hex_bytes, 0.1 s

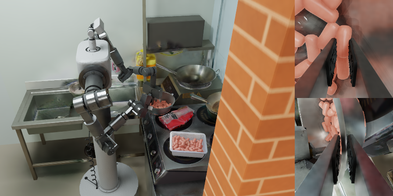R 28 1227 1665, 42 62 67, -33 79 -52, 8. L 34 1298 1824, -5 100 3, -79 -6 61, 13. Camera 1328, 0 56 83, 100 0 0

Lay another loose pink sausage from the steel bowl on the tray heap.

800800800800800800F66800800800800800800EDB
